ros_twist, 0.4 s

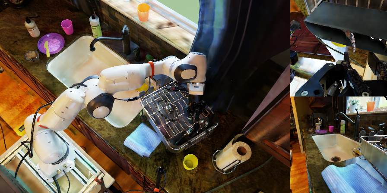R 572 -447 219, -46 -46 -76, 88 -32 -35, 38. Camera 45 -585 1409, 34 31 -89, 68 -74 1

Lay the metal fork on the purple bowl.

twist: {linear: {x: -0.036, y: -0.023, z: -0.066}, angular: {x: 0.00, y: 0.00, z: 0.00}}
gripper: {position: 0.038}
